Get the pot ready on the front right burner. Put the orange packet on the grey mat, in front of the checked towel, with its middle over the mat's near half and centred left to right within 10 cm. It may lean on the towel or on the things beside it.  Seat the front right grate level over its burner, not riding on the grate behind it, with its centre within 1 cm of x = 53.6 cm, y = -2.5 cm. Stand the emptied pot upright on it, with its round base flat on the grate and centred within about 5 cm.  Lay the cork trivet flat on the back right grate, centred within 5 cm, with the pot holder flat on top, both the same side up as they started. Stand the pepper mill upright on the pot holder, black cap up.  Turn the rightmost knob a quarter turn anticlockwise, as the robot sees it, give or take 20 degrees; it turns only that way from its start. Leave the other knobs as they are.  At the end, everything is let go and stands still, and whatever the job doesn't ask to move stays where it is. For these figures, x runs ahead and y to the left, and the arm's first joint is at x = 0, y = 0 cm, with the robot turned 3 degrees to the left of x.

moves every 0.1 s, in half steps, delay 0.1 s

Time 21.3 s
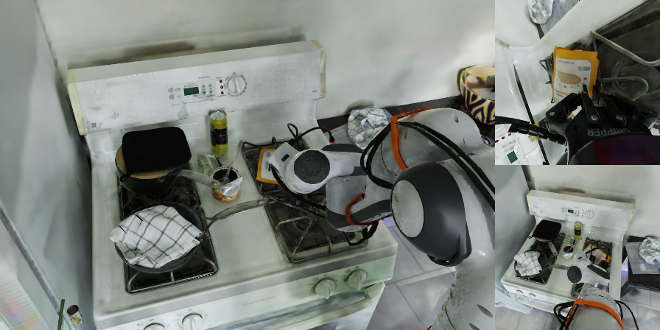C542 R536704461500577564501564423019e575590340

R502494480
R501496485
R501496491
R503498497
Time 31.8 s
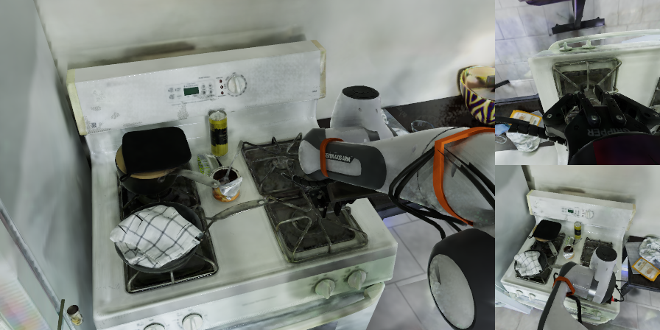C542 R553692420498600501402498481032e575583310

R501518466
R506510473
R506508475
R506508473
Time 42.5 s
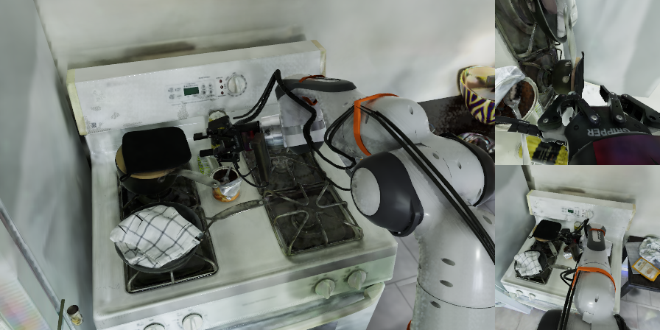C542 R469671461402521497479402500054e568604362

R502530531501508502500
R501524521
R500514513
R500502506
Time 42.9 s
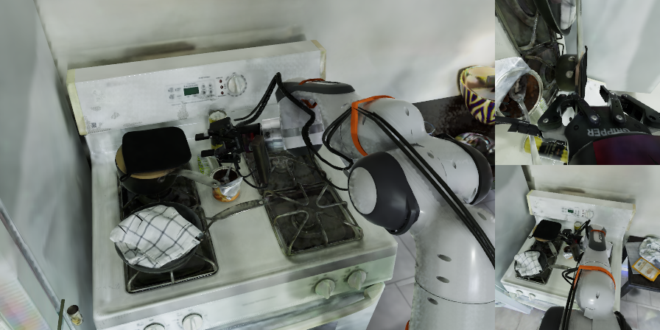C542 R469674465402520501480402501054e568606364

R500496500
R501492497
R501494496
R503496495
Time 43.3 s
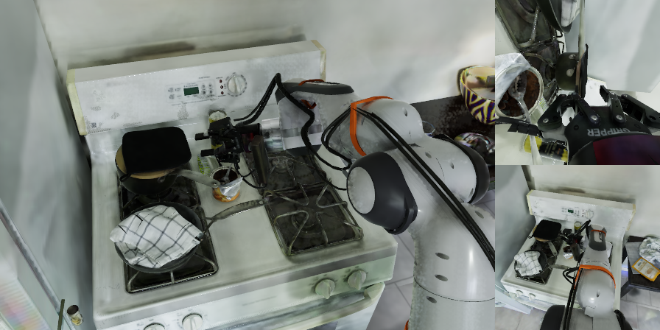C542 R469675466402520501480402500054e568607365

R503498495
R503498495
R503498495
R504498494
R504500494
R504500494
R503502495
R503502495
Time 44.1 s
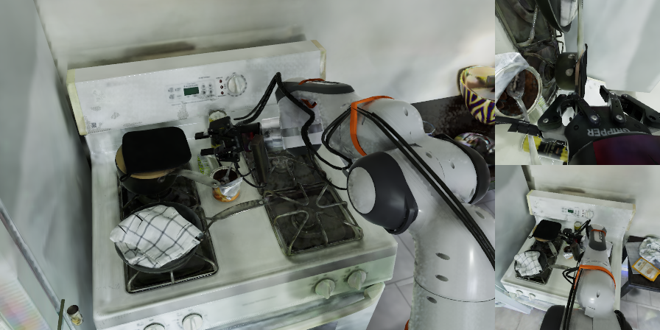C542 R469674466402520501480402500054e568607365

R503502495
R501502496
hold
hold
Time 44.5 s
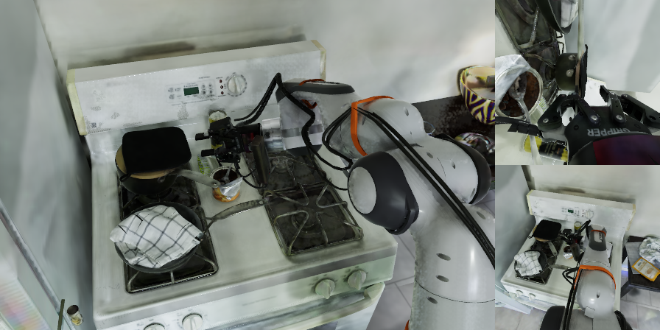C542 R469674466402520501480402500054e568606364

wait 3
R487512500
R475524500
R460534499
R450540502
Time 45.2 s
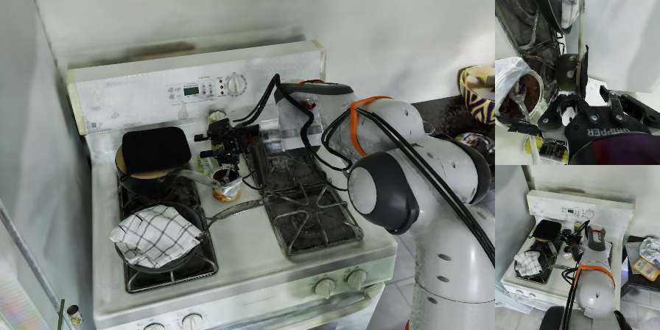C542 R468675465402521501479402501054e568606364

R442536504
R438528510
R435518515
R435510519
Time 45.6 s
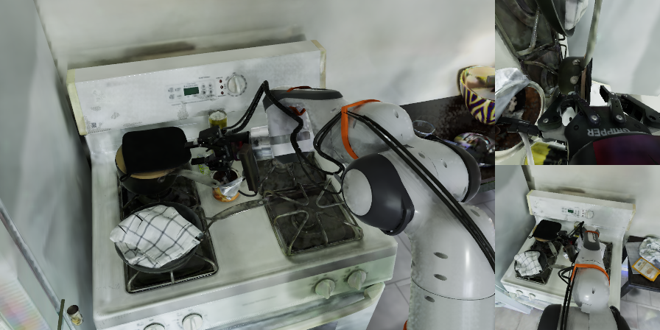C542 R461680463402521501479402501054e565608366

R451508523
R466508524
R478504524501500502490
R485502524501500502490
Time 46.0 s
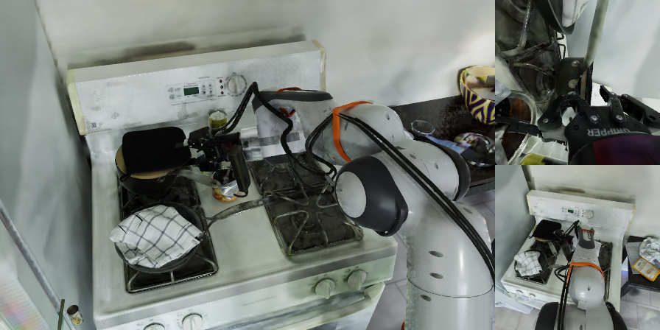C542 R456680462402521501479402501054e563609366

R486496521501500502483
R485492520499500503490
R485490518499500503484
R487486517498500501492
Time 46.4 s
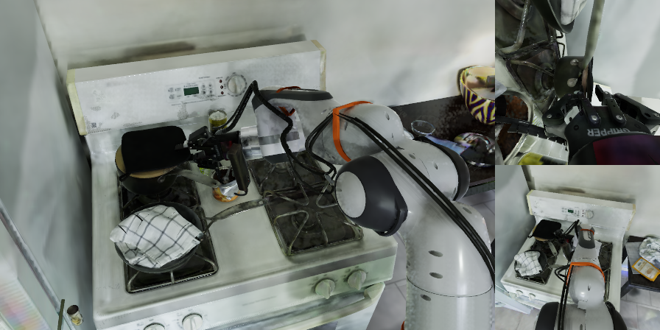C542 R456679463402521501479402500033e563610367

R486486515498500501488
R486486515498500501494
R487488513498500501475
R487492511498498501480
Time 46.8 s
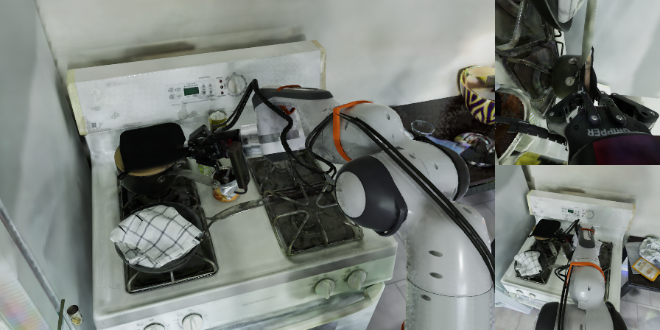C542 R456678464402521502479402500019e563610367

R487494511498498501481
R489494510498498501482
R489496510498498501482
R489498510
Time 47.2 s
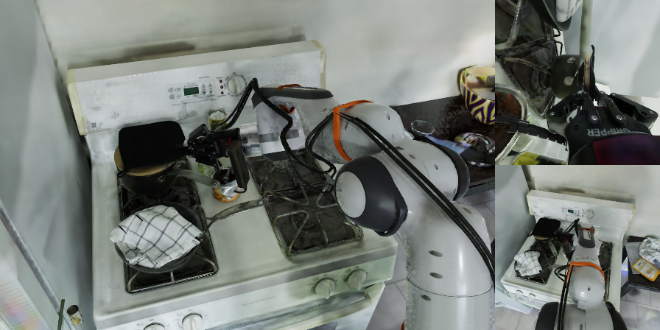C542 R455677464402520502480402500018e563610367

R490502508
R496506506
R499508504
R503508501
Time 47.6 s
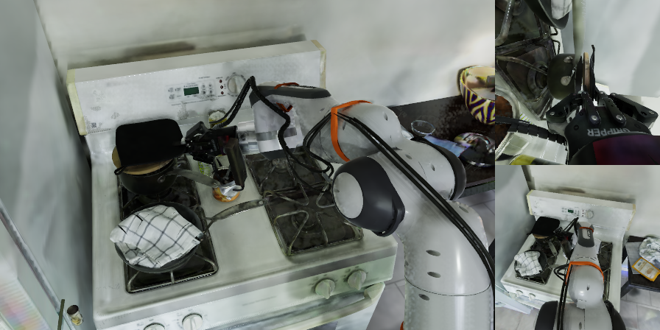C542 R454676465402520501480402500018e562610367

R504506499
R504506499
R503504497
R503504497
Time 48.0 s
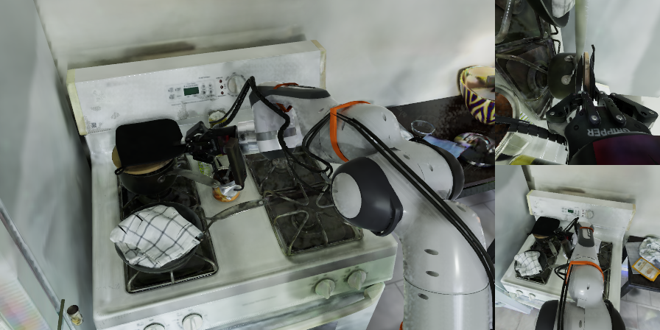C542 R454676466402520501480402500018e562611368

R503504497
R503502497
R503502497
R503502497
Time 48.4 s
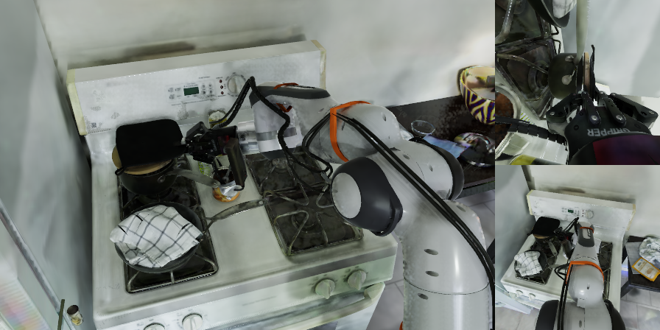C542 R454677466402520501480402500018e562611368

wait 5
R506472492
R512442486499502503490
R523406480
R532376475500502506490
R568374482500502506490
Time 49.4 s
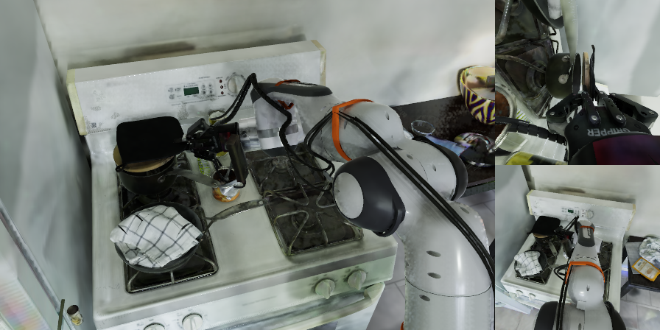C542 R455672465402520501480402501018e563609366

R600386490
R633424507499504504490
R652454520501504502490
R659474528501506502490
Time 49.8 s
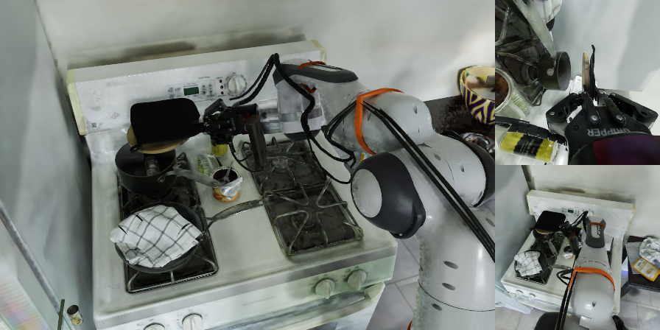C542 R470659467402520502480402501018e568603360

R655482531
R649480531499504503490
R645478532501504502490
R642476535
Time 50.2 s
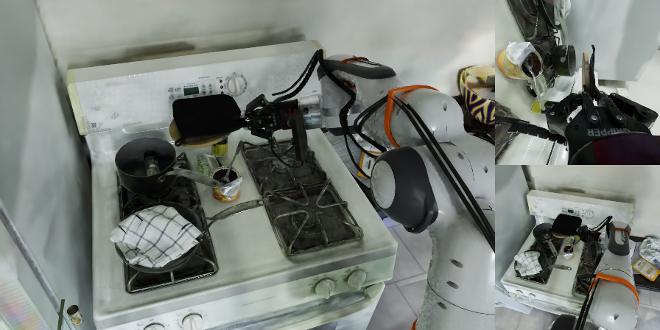C542 R496660473402521505479402502018e576601360

R640472542503504503490
R640470549503504503490
R640474555503504503490
R637488558
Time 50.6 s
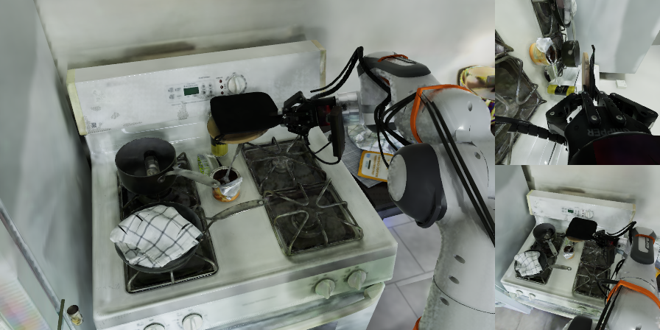C542 R520660478403523509477403503018e583602361

R635500559501502504490
R615534557
R599560552504500505490
R561590543504498507490
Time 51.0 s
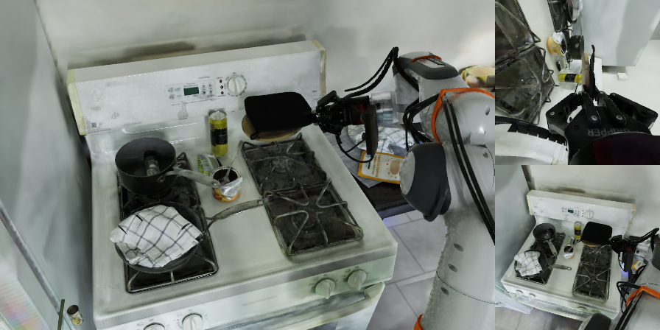C542 R543665484404525512475403506018e590607365

R530610534507496508490
R509604527509496508490
R499592523511496507490
R499548521511498507490
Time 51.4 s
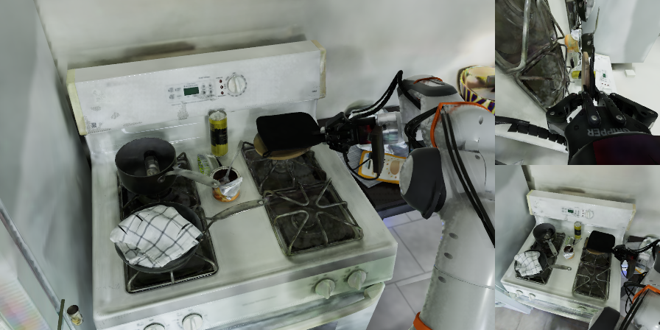C542 R549684486404525511476403508018e594616373

R497508524512498504490
R497480524512500504490
R497466524512500504490
R496468520512500504490
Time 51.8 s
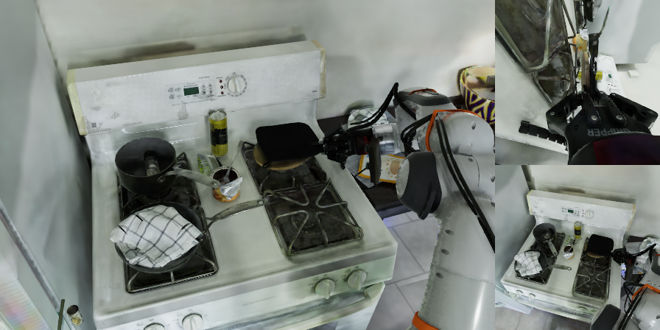C542 R550692487404525510476403508018e594621376

R497472518510500505490
R496476514508500506490
R497484509506500504490
R500492506
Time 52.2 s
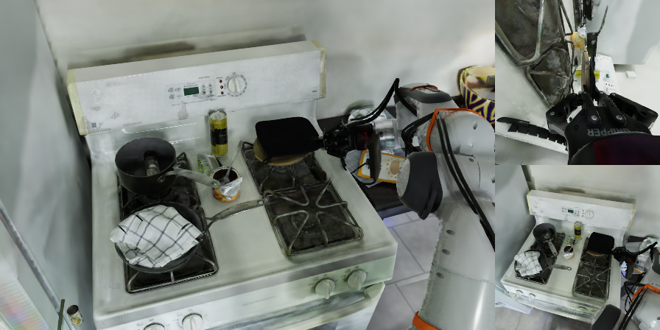C542 R549689488403524510476403504018e595621376

R499498504
hold
hold
hold
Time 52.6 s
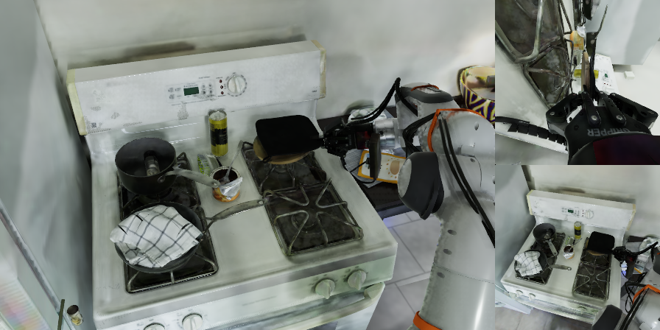C542 R549688489403523511477403503018e595621376

hold
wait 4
R499514498
R499530498
R499544498
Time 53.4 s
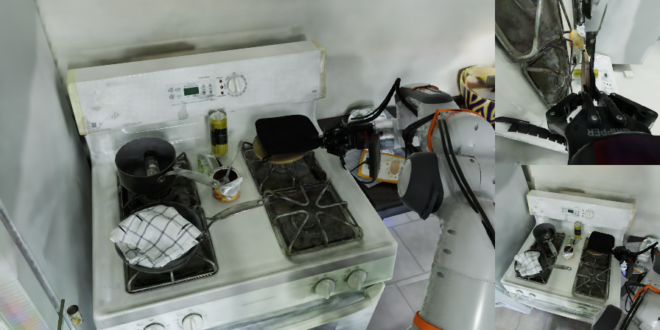C542 R549688489403522511478402503018e595622376

R499554498
R500556500
R501556504
R502538506
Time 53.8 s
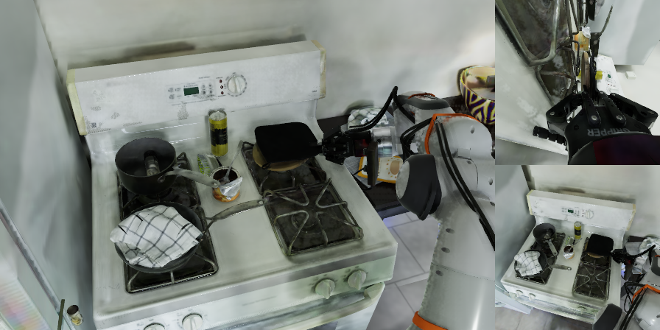C542 R549694488403522510479402503018e596624377

R502526506
R503520503
R503518503
R503518503501500496540
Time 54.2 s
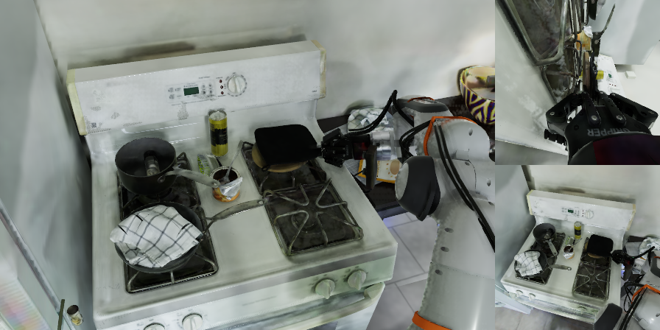C542 R549697489403520511480402503018e596626378

R503518503501500496540
R503516501501502496540
R503510501501500496532
R500502500499500498523
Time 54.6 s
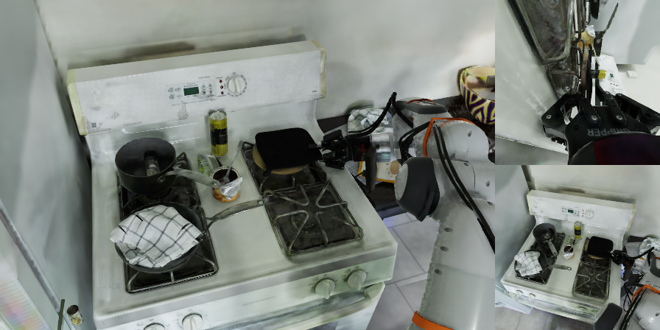C542 R549699489403521511479402503041e596627379

R499500498499500498514
R499500498
hold
hold
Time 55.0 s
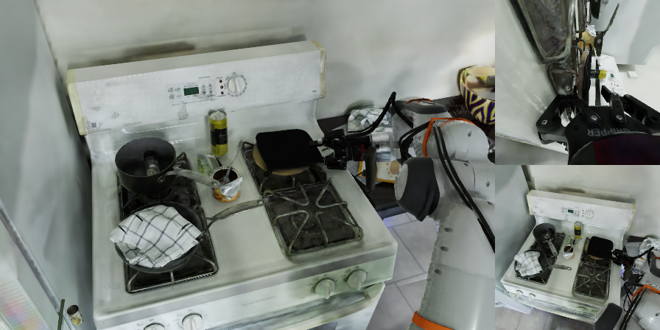C542 R549699489403521511479402502060e596627379

R528498495497500490500
R554496491497500484500
R574470488499502473500
R582442488502504468500
R551384488513508462500
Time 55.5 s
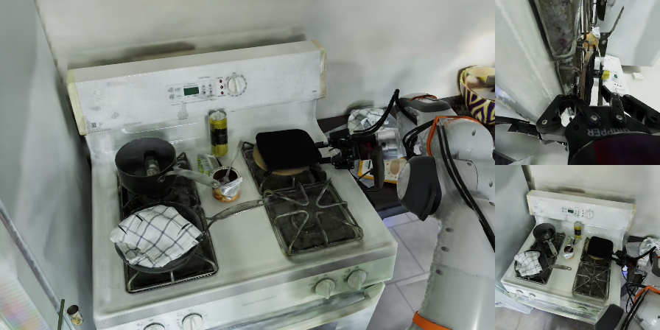C542 R556699489405530511470405501060e596624377

R517338486520508460500
R460324473524506452500
R417332460524506446500
R370382444522502444495
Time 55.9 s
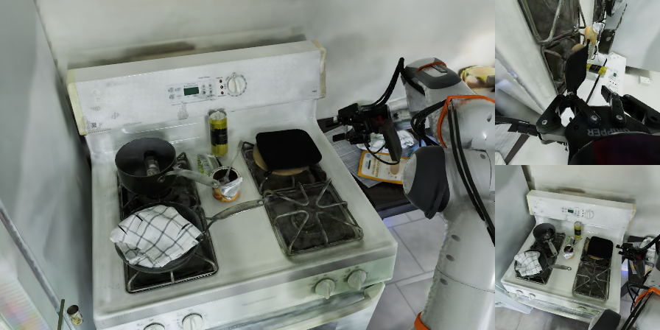C542 R559678492414548518450414490060e592611368

R342428434517500444495
R328472430514498447493
R326496431512496448500
R329506434511496450495
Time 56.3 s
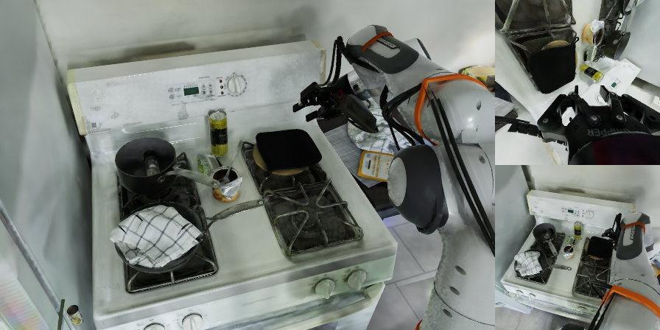C542 R534663487431569524427435479053e578597354

R335506439511496450500
R336502444511498450495
R338498448511498450500
R337496452512498452494
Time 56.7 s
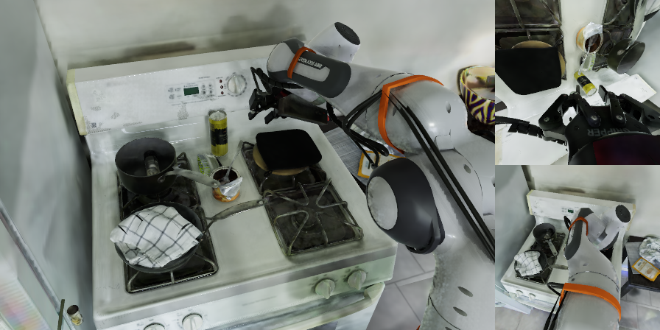C542 R506663480452584527413460472048e568594348

R335494459512498452500
R333502473510498455494
R332518483508498455500
R347560502503500465500
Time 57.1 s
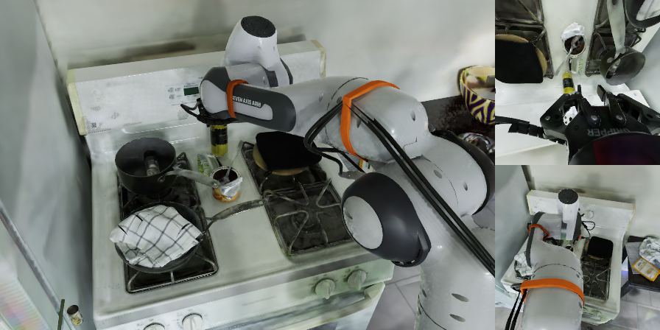C542 R478660471474590534407486465042e558597348

R359594519499502473500
R393608533499504484500
R420606539496506489500
R458572533498506492500
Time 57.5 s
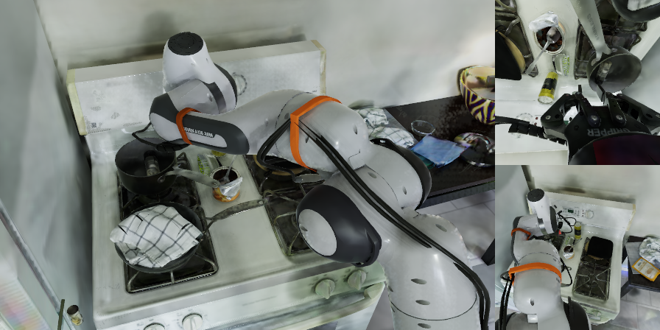C542 R456671470484592536407498463041e545607355

R484536522496506495500
R500510513496506495500
R508498504496506495500
R510500497496506495500
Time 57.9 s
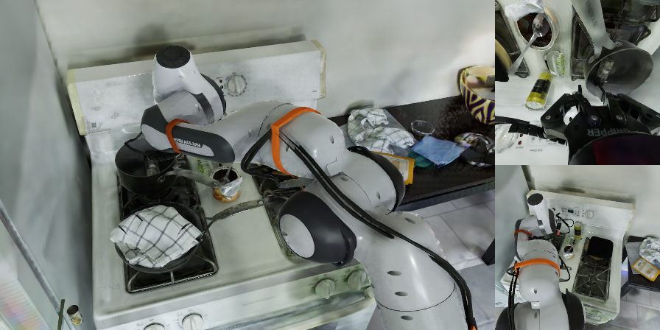C542 R451678474484592536407499464041e540614359

R509506495496504495500
R507510496497504497500
R503508497
R502506499
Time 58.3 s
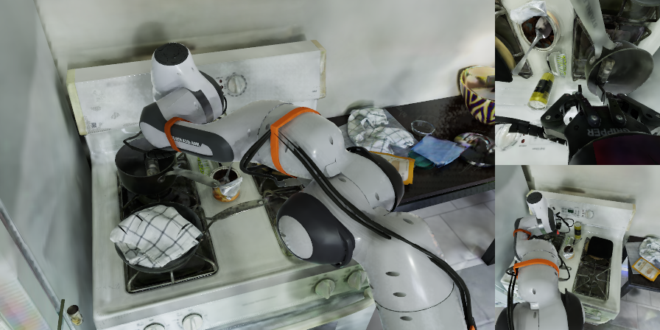C542 R452677473487592536406500465041e539614359

hold
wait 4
R497520499
R497540499
R497554499
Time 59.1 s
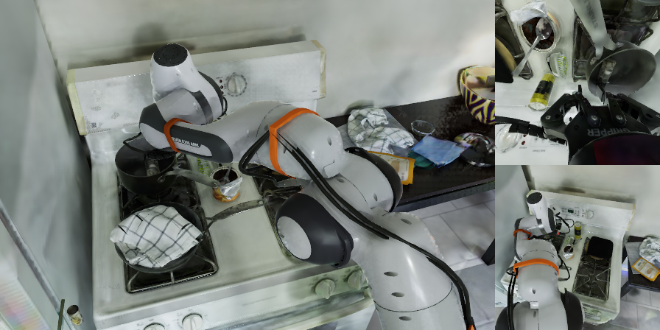C542 R452679473488593535406500466041e539615359

R496560499
R498556501
R500552500
R502534499
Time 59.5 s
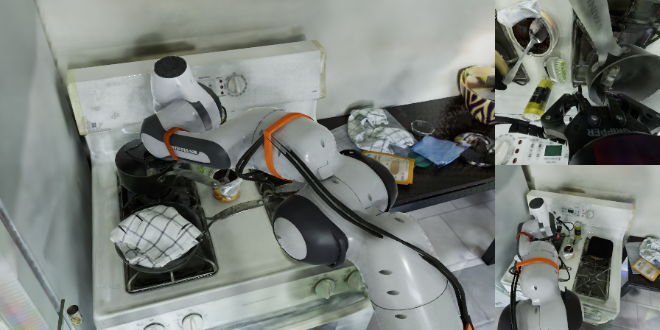C542 R452687473488593534406500466041e538617361

R501518497
R501506497
hold
R503500497503500501460
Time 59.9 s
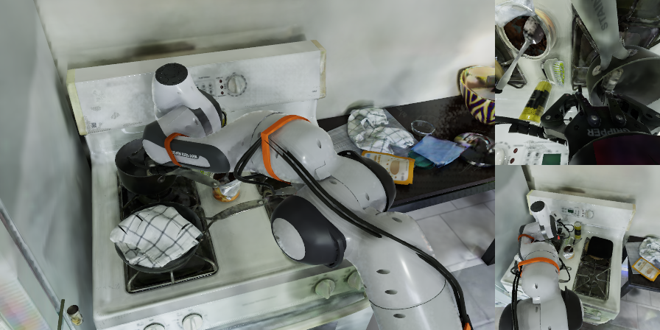C542 R451690474487593534406500466041e537618361

R506498494500500500460
R506496494499500498462
R507494496499500498473
R505496496500500500482
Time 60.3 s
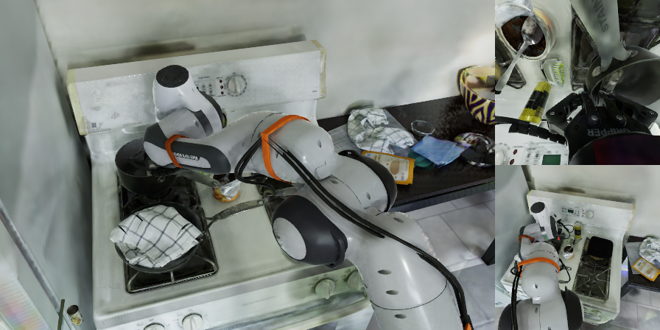C542 R452691474487593535406499466013e538617361

R504500499500500500493
hold
hold
R503468501
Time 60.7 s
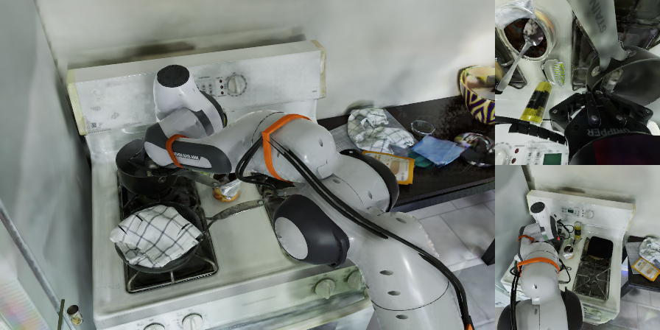C542 R452690473487593535406499466004e538616360

R503436503
R505398503
R504360505
R504336507
R505324509
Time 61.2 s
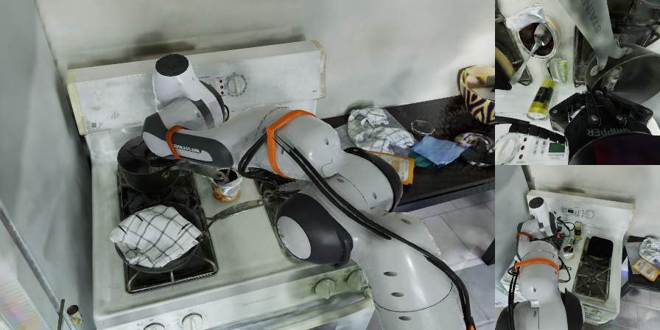C542 R454684473489593534406501467004e539615359

R534344501501494504496
R565366493501492504496
R604408483499492504496
R632440471497490505496
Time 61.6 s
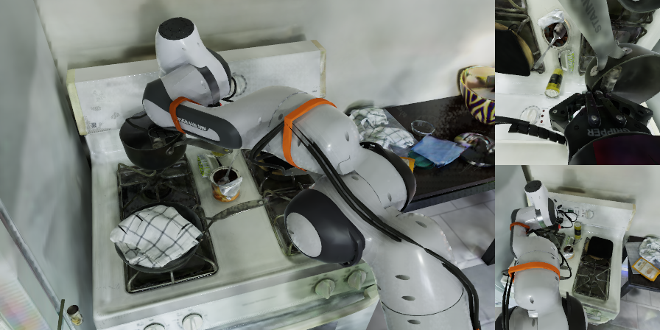C542 R461663473490593536405502468004e543609356

R646464458497488505496
R650472451498488507496
R648474443501488508496
R645472442501488508496
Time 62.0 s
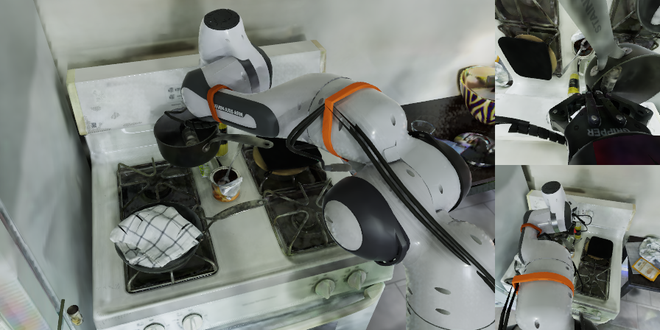C542 R485660471490594534406503465004e555598348

R643468442503486510496
R643466447505488509496
R643464453505488509496
R641464456507488508496
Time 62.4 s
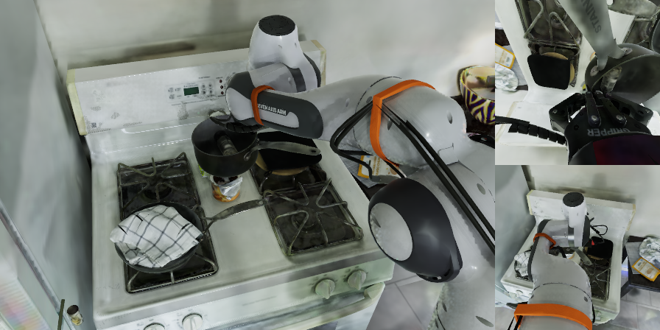C542 R509661464489594532407502462004e567589336

R639464461507488508496
R637462463507488508496
R634466466507488508496
R631472470509488510496
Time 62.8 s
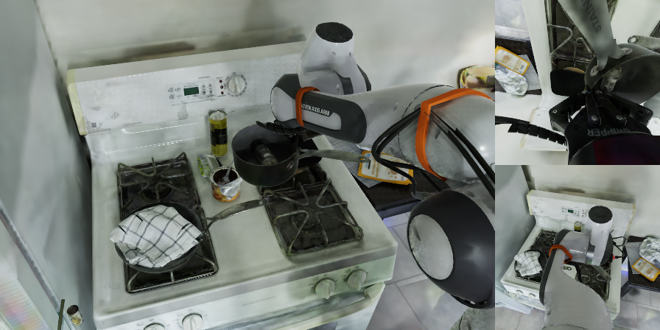C542 R534662458488595530409501459004e575585325

R620492473509490510496
R611510474511490507496
R585540476511492507496
R563560481511494507496
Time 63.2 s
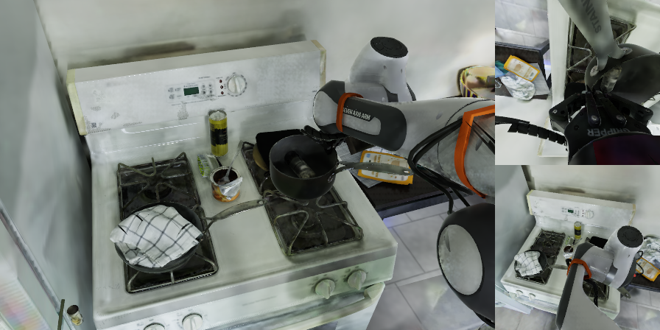C542 R554666452486595529410500457004e580584317

R538564488511494507496
R526556496510496505496
R509520508510496505496
R501486521510496505496
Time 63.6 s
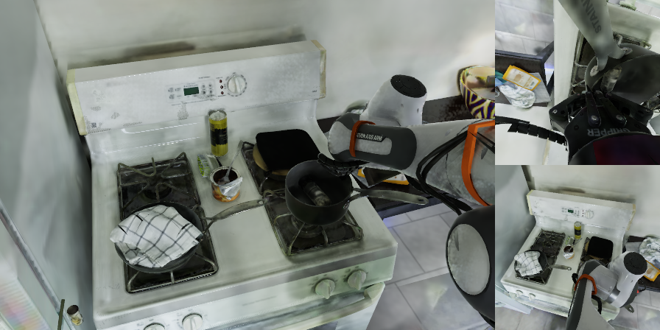C542 R565683445485595529411500455004e582583315

R494462532510496505496
R493452536510498505496
R494452538510498505496
R493452536510498505496
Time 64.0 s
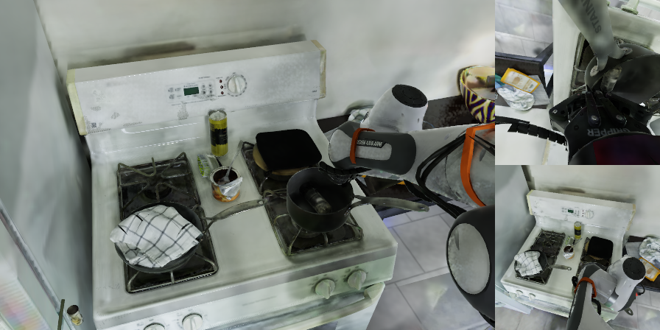C542 R565686444485594529411499455004e582583315

R494456533509498503496
R495468525507498502496
R498484513
R497498503
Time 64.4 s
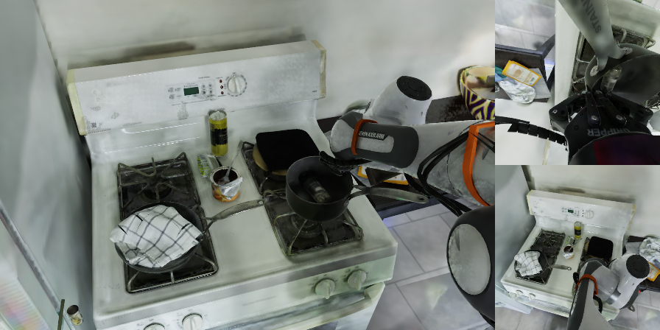C542 R564680448483593533411500454004e582583315

R499504498
R499506496
R499506498
R499506498
R499506498
R499506498
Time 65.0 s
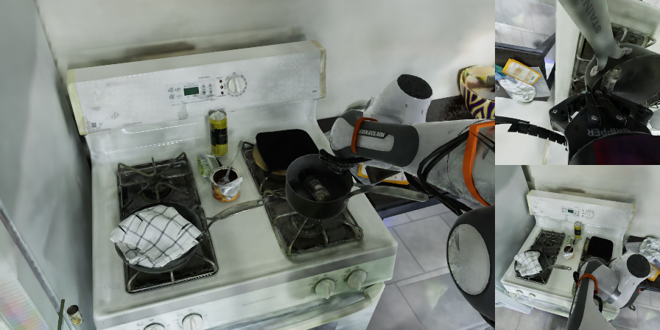C542 R564680449482592534411500454004e582583315

R499504498
hold
hold
hold
